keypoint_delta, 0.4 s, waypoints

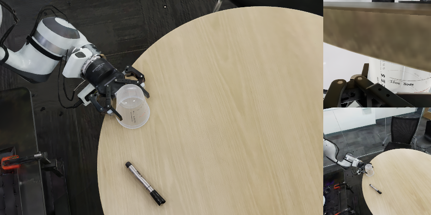R -67 1059 424, 67 -10 -73, 74 0 68, 89. Camera 1114, 0 93 37, 100 0 0

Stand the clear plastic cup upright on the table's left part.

R499480500502500500501501501
